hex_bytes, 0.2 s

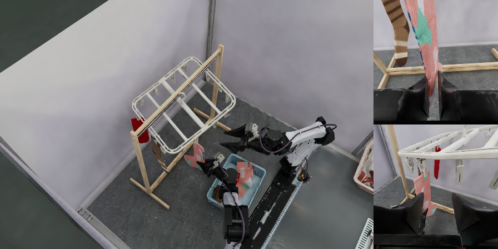R 168 1153 710, -95 -15 29, 30 -8 95, 54. L 63 1358 703, -76 -7 64, 64 2 77, 11. Camera 1563, 0 83 56, 100 0 0

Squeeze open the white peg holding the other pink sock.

7796DA8B46E87DA7A65C1800800800800800800FFF
